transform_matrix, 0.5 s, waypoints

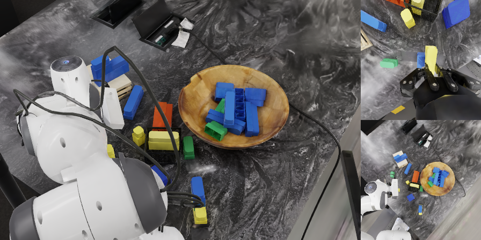R 259 277 92, 0 -1 -100, -77 -63 0, 25. Camera -258 -250 1070, 58 27 -77, 43 -90 0
matrix: 0.634 -0.774 0.004 0.259 -0.774 -0.634 -0.007 0.277 0.007 0.001 -1.000 0.092; gripper: 0.025

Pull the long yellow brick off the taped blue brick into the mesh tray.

matrix: 0.637 -0.771 -0.004 0.260 -0.771 -0.637 -0.011 0.277 0.006 0.010 -1.000 0.123; gripper: 0.000
